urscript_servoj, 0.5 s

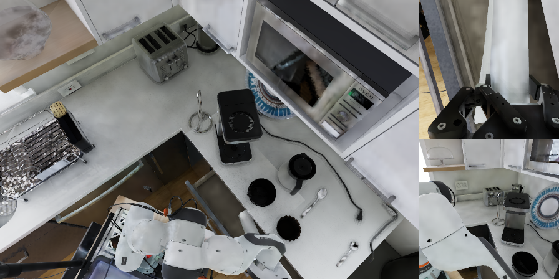R joints -78 29 -3 -118 30 136 31, 140 -541 148, 29 15 -94, 69 -72 9, 57. Camera 59 -294 1513, 38 15 -91, 36 -93 0
servoj([-1.3661, 0.5029, -0.0486, -2.0546, 0.5184, 2.3729, 0.5350])
rq_move(88)

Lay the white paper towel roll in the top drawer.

servoj([-1.3555, 0.6935, -0.0917, -1.8825, 0.6764, 2.2147, 1.0212])
rq_move(205)
